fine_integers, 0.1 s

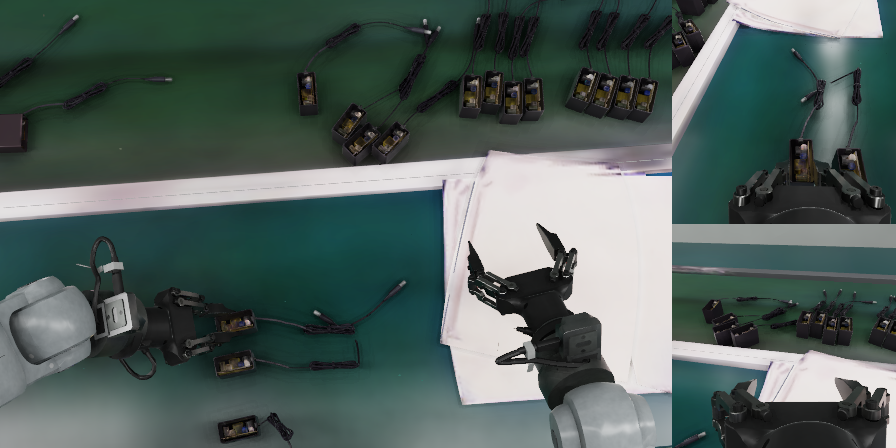R 416 -205 103, 81 15 -57, 18 -98 0, 89. L 343 145 31, 9 -64 -76, -99 -14 1, 26. Camera 166 25 1252, 24 -2 -97, -8 -100 0
41632,-20540,10260,-27007,-2465,-14158,8940,34293,14517,3141,19595,-16924,7105,2602

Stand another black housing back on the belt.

41632,-20540,10260,-27007,-2465,-14158,8940,34260,14528,4002,19595,-16911,7106,0
